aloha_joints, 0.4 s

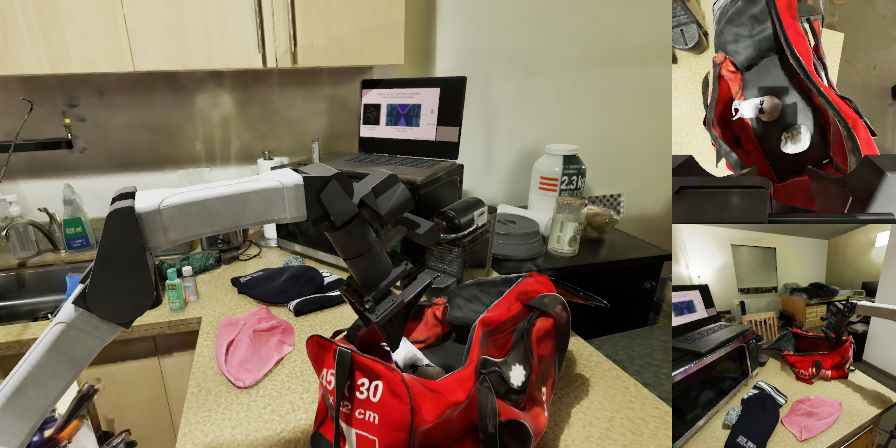R joints -17 135 137 -64 2 -3, 501 -165 194, 44 -17 -88, -28 -96 5, 74. Camera 115 -529 561, 61 72 -34, 75 -65 -4
[-0.303, 2.361, 2.396, -1.111, 0.034, -0.045, 1.00]

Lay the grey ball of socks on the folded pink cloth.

[-0.329, 2.461, 2.500, -1.154, -0.002, -0.113, 1.00]
